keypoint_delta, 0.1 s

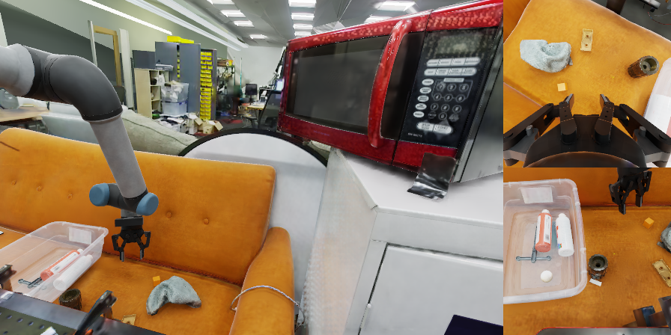R -408 677 778, 9 93 -36, -95 -3 -31, 54. Camera 788, 3 34 94, 100 -8 0

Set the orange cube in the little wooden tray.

R571541506518495507520494480
